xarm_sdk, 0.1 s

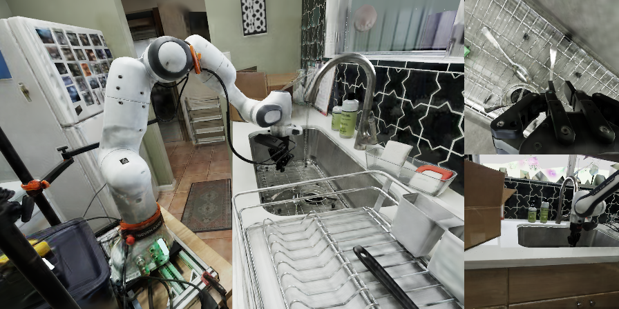R 571 -160 185, -5 0 -100, 18 98 -1, 23. Camera -122 -626 682, 60 67 -44, 70 -70 -13
arm.set_servo_cartesian([571.3, -160.4, 184.5, -179.7, -3.0, 169.3])
arm.set_gripper_position(218)

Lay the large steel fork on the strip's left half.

arm.set_servo_cartesian([599.4, -170.1, 150.9, -179.9, -1.5, 167.8])
arm.set_gripper_position(225)
